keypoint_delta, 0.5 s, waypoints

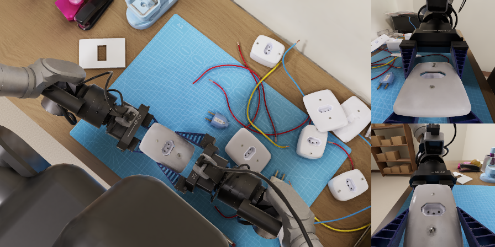R -40 1027 121, -85 18 50, 51 2 86, 84. L -51 1046 127, 86 17 -49, -49 -6 -87, 37. Camera 1127, 0 98 18, 100 0 0

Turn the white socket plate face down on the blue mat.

R504482499507500513491499486 L500500500508501515491499485
